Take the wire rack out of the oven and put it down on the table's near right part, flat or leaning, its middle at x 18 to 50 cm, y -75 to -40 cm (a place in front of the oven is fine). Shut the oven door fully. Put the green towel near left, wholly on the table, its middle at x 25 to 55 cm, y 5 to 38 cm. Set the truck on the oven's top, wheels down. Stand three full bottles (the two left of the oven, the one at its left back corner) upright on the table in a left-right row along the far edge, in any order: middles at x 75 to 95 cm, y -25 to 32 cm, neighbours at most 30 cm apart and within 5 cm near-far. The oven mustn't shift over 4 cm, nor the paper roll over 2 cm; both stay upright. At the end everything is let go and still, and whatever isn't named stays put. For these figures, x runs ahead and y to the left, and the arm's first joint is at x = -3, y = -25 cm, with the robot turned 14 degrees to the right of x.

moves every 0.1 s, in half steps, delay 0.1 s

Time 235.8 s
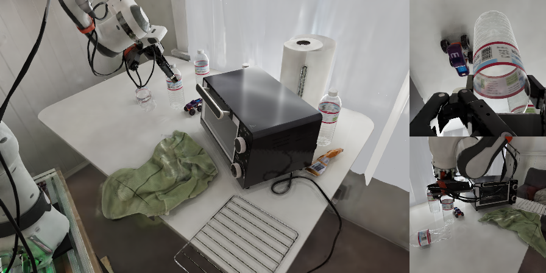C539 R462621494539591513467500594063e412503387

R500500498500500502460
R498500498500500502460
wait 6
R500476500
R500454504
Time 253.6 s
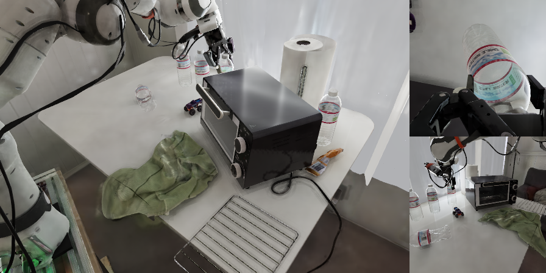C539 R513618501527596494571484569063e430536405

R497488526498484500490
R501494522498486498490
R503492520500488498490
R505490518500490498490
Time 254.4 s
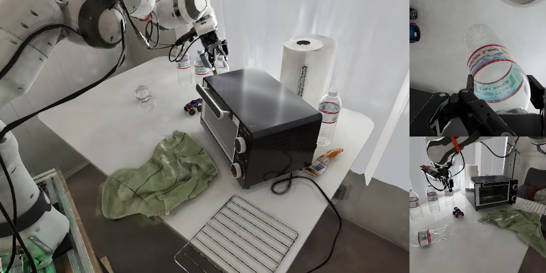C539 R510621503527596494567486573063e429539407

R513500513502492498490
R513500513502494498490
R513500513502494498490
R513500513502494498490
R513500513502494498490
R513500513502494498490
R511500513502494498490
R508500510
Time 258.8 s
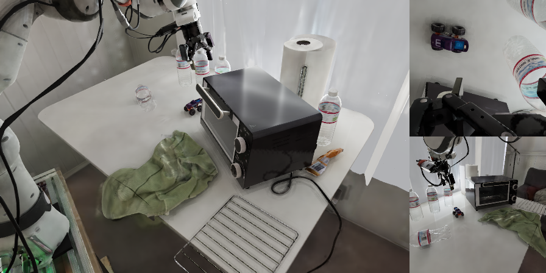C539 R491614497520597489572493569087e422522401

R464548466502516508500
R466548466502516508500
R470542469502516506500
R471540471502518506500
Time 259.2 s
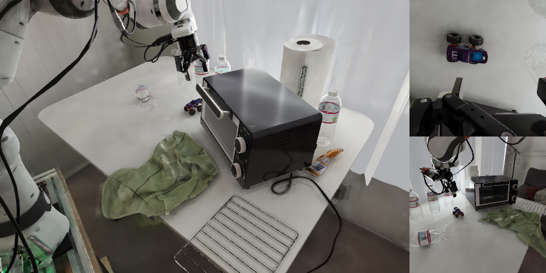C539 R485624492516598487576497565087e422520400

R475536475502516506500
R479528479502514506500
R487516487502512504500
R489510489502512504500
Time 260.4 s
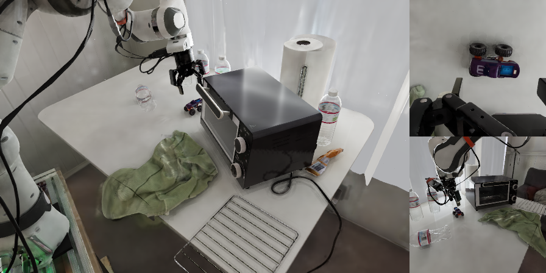C539 R479634486511598484580501560087e421519399

R502496502504508502500
R502494502504508502500
R502494502504508500500
R502494500502508500500
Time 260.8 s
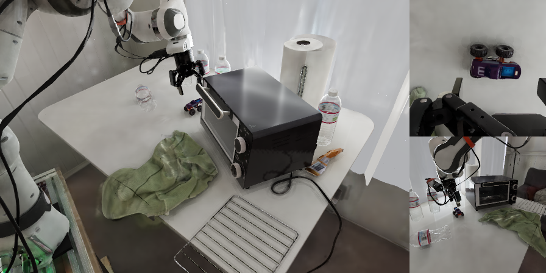C539 R478634486510598485581501559087e421519399

R502496500
hold
hold
hold
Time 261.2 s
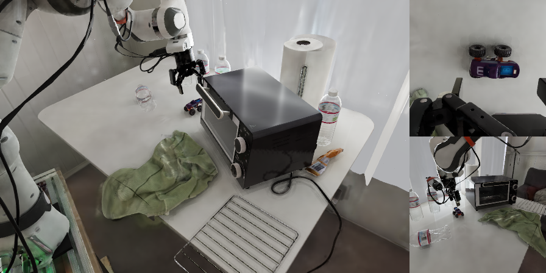C539 R479634486510599486582500557087e421519399

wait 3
R500516498
R502532496500502500500
R504548494
R508558498500504500500
R508550502
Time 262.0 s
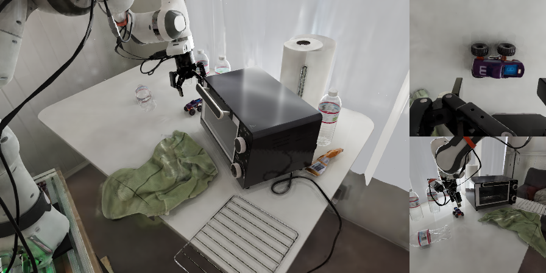C539 R479637484509598485583501556087e422519399

R508548506
R508542508
R508540510
R506534510
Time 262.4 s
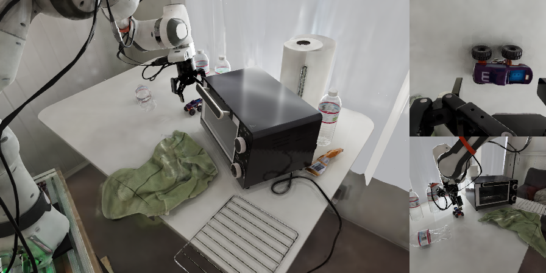C539 R479643483509598484584501555087e423521400

R506532510
R506530510
R508530510
R508532508
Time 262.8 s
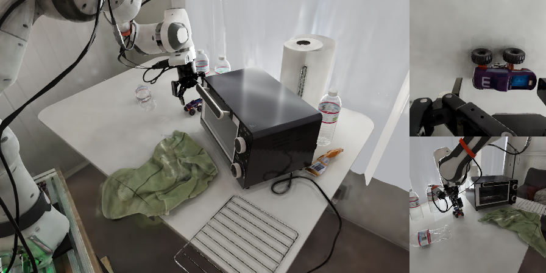C539 R479645483509598484584501555087e423522401

R508530508
R506526510
R506520510
R506516510
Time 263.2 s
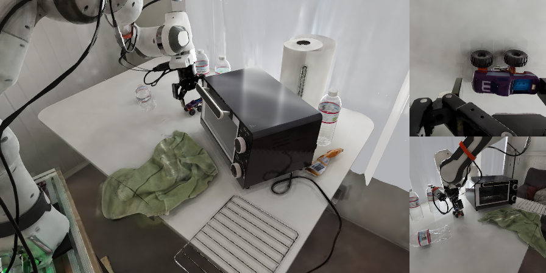C539 R479648482509598484584501554087e424524401

R506512510
R506512510
R506512510
R506510508
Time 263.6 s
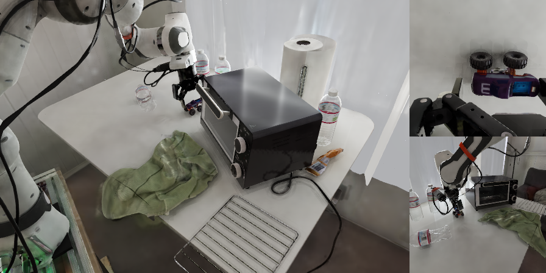C539 R479648483509598485584501555087e424524402

R506506508
R506500506
R506498504
R504498502
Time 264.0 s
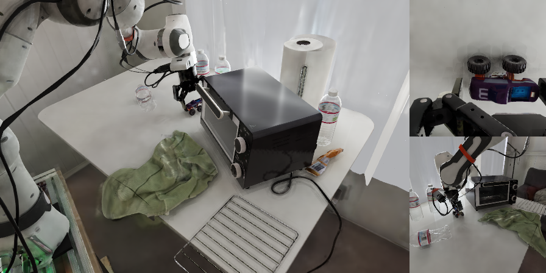C539 R480649484509599486584500555087e424525402

hold
hold
hold
hold
hold
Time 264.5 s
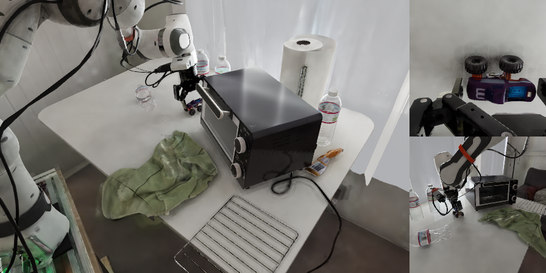C539 R480649484509599486584500555087e424525402

hold
hold
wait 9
R498498500500500500460
R498498500500500500460
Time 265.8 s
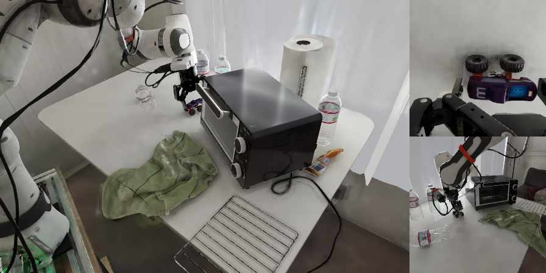C539 R480649484509598485584500555086e424525402

R498498500500500500460
R500498500500500500460
R500498500500500500460
R500498500500500500460
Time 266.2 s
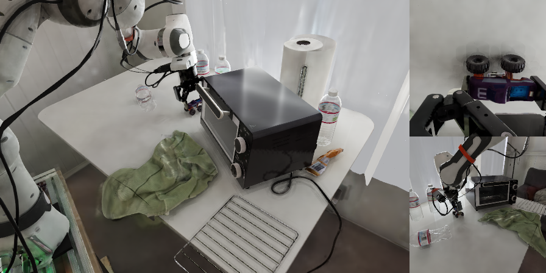C539 R480649484509598485584500555072e424525402

R500498500500500500460
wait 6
R500474502
R498448502
R509408490
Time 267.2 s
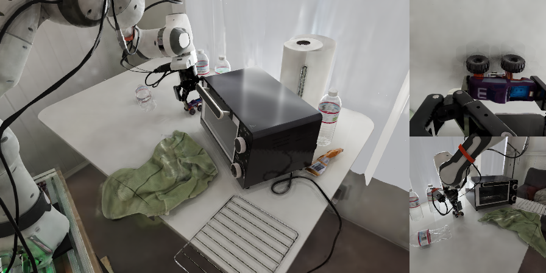C539 R480648484510598485584500555072e424524401

R519376477
R528356461
R534348452
R531350444502494504490
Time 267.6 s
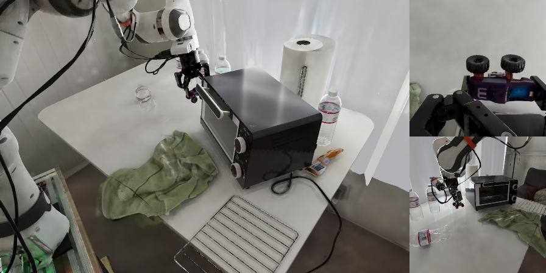C539 R486629482511598484585499553072e422517397

R527356443502494506490
R521360443502494506490
R517364447502494508490
R521370447502484508490
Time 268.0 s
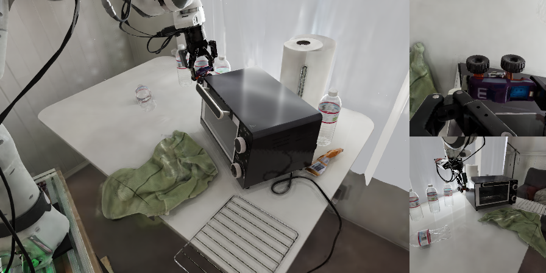C539 R493608475512598484585498553072e421509389

R527376447504476508490
R532412450504462508490
R530446454504454508490
R524482459502446508490
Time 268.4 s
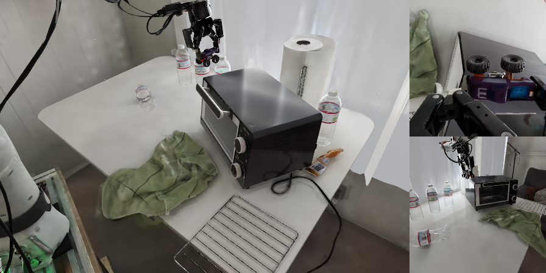C539 R499590466514598485579498562072e419503382

R518504463502444508490
R518512469504442506490
R520512469506440504490
R520510467506440504490
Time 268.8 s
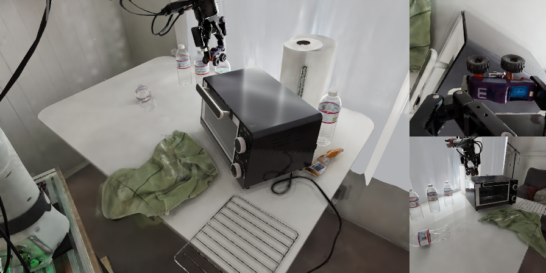C539 R505588460515598487561502580072e419501378

R522506465506440504490
R522504465506440502490
R522502467506440502490
R520504467506440502490
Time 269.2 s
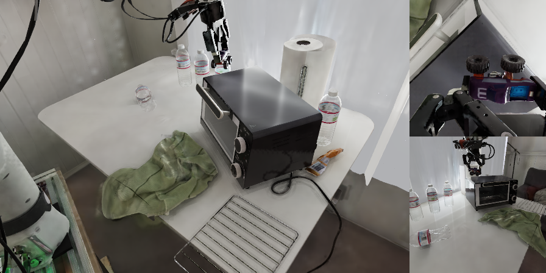C539 R511589454517598491533503594072e419499374

R518504469506440504490
R518504469508440504490
R520504469508440504490
R520504469508442502490
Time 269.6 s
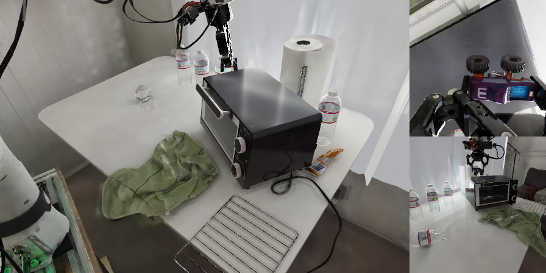C539 R516589449517598496506503600072e419497371

R521504471508444502490
R513514479508454502490
R505522488508466502490
R500526494508474500490
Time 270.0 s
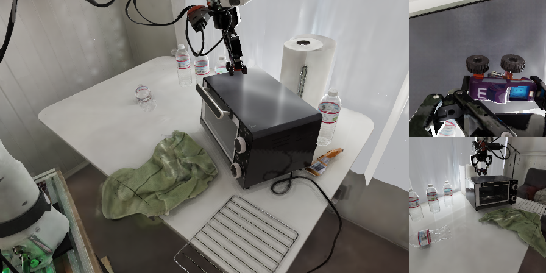C539 R520591444517599500484503599072e420497368

R496520500508482500490
R494520504508488500490
R494518504508492500490
R496520506508492500490
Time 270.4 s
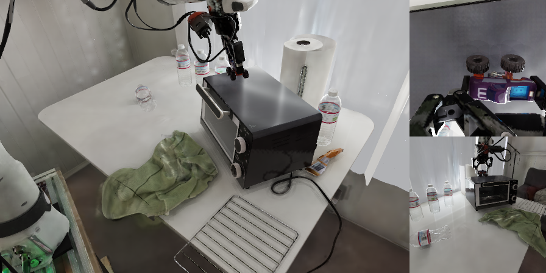C539 R519593444517599500479503598072e420497368

R498522504508494500490
R500524504508494500490
R500520504508494500490
R502516506508494500490
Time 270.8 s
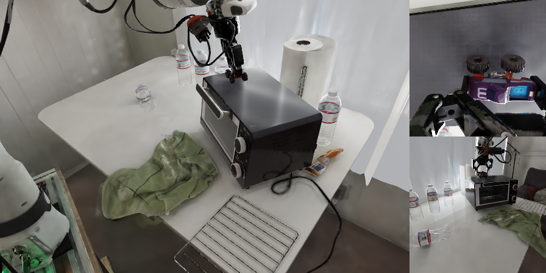C539 R519596443517599501478503598072e420497368

R504510506508494500490
R504508508508494500490
R504508508508494500490
R504508508508494500490
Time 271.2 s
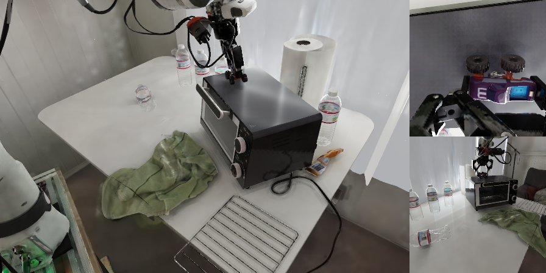C539 R519596444517599502477502597072e421497368

R502508504506496500490
R502506502
hold
hold
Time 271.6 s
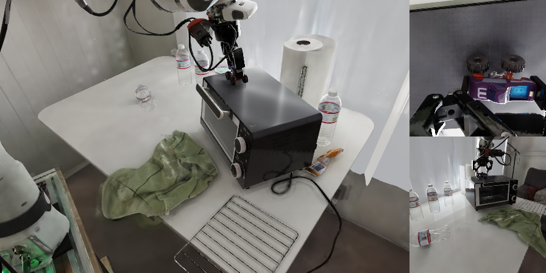C539 R519598444517598504476500597072e421497368

hold
hold
R500498500498500500516
R500498500498500500516
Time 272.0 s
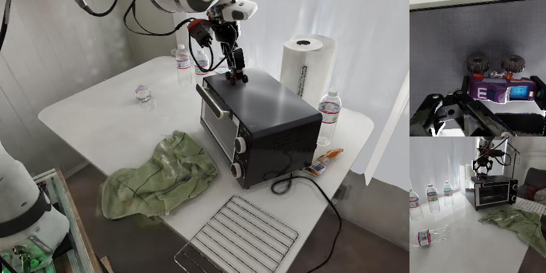C539 R519598444517598505475500597072e421497368

R500498500498500500516
R500498500498500500511
hold
hold
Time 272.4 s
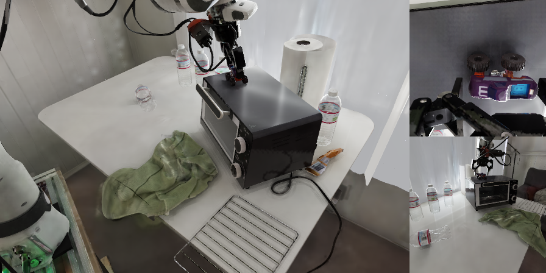C539 R519598444517598505475500597088e421497368

hold
hold
hold
hold
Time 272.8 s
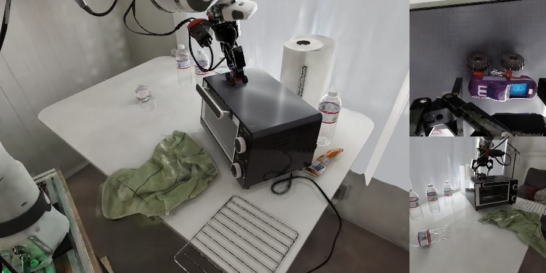C539 R519597444517598505475500597088e421497368

hold
hold
R496476496
R492450496
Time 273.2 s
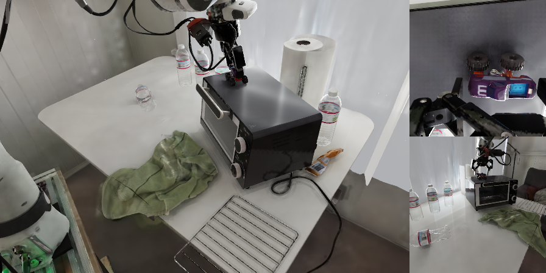C539 R519597444517599504475500597088e420496367

R482406493
R471370489
R447400475502500502500
R426446462502500504500
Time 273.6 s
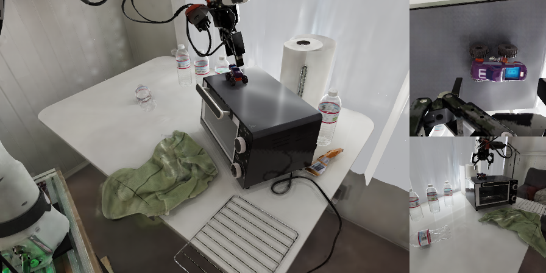C539 R517583443517598503476501597088e416494365

R414494454502500508500
R409534448500500508500
R407552447500498508500
R409558448502498506500
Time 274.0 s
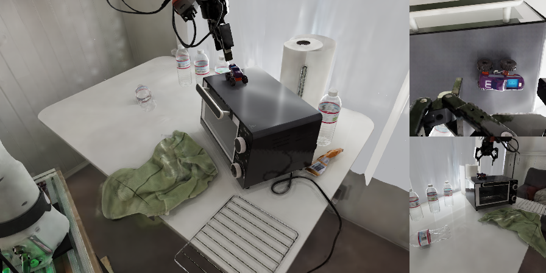C539 R509582438514599502476502597088e410491361

R428544460
R430542459506500502500
R428542460506500502500
R422548456506500502500
